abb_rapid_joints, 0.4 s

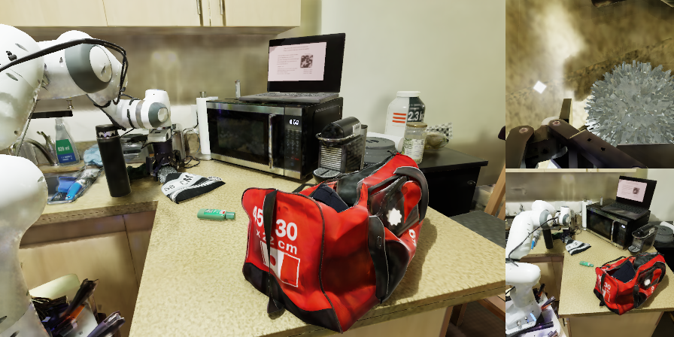R joints 50 48 -8 -76 9 123 121, 526 521 19, -3 2 -100, 99 16 -3, 88. Camera 89 -506 427, 62 70 -34, 74 -67 -3
MoveAbsJ [49.9,47.8,-8.0,-76.1,9.0,123.2,121.0], vmax, fine, tool0;
g_MoveTo 88.2;

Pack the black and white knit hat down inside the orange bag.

MoveAbsJ [50.6,49.0,-8.8,-74.1,7.5,122.8,122.8], vmax, fine, tool0;
g_MoveTo 34.2;
